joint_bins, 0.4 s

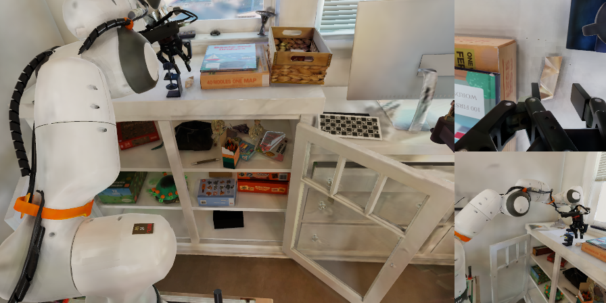R joints 12 43 -8 -52 -11 94 3, 751 36 448, 2 -28 -96, -7 96 -28, 39. Camera -186 -253 853, 76 12 -64, 10 -99 -7

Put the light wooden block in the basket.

128 126 126 114 128 139 129 114
